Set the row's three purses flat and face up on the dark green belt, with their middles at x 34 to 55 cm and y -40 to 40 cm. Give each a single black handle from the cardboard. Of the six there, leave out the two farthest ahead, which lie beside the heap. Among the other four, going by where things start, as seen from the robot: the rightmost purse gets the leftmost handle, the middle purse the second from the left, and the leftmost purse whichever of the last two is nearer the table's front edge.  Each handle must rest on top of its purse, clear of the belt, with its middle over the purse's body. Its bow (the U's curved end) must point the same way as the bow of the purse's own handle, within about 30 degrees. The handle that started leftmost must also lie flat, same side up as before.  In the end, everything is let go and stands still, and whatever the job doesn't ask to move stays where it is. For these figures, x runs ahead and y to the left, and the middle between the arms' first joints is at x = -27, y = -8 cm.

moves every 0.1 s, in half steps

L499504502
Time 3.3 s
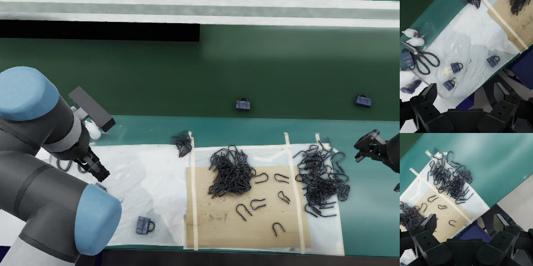C567 R595677300500600497573498432085 L443675305500600500573500432085

L495514505500506500500
L489532511500512500500
L481554518500520500500
L469580523500528500500
L460602527500534500500
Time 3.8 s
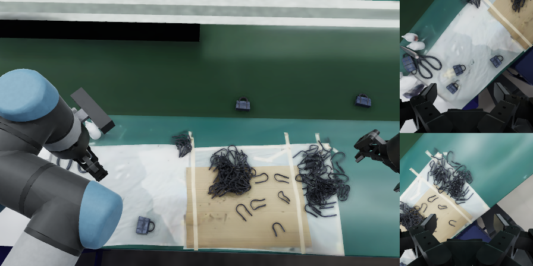C567 R595677301500600497573498432085 L441679307500600501568500427085

L448622525498542501500
L438638523498546501500
L427650516498552501500
L418660505498556501500
L411664493499558502500
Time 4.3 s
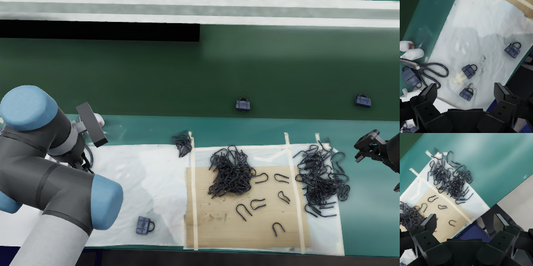C567 R595677301500600497573498432085 L432699311500600501548501412085

L406666479499560502500
L405664467500560500500
L407658454498560499500
L410648443498558499500
L416636434498554501500
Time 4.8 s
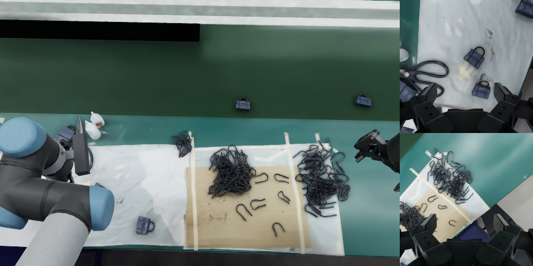C567 R595677301500600497573498432085 L418722308500600501519501402085

L425622430498550501500
L434606431498546501500
L445590434498540501500
L455572443498532499500
L469554454498522499500
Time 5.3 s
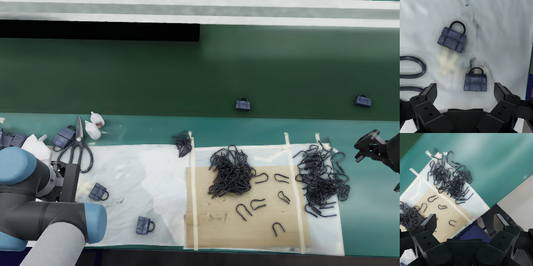C567 R595677301500600497573498432085 L409737299500600501496501400085

L480536468498514499500
L490522477498508499500
L494514484
L497510489
L498508491
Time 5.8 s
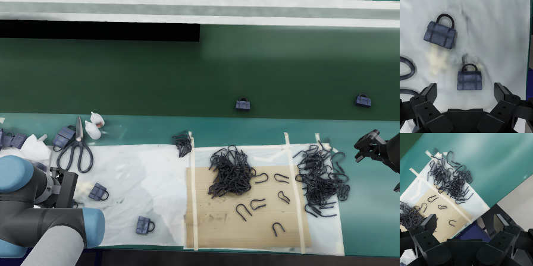C567 R595677301500600497573498432085 L407740297500600501491501400085

L498506491
L500504492
L500504494
L501502496
hold
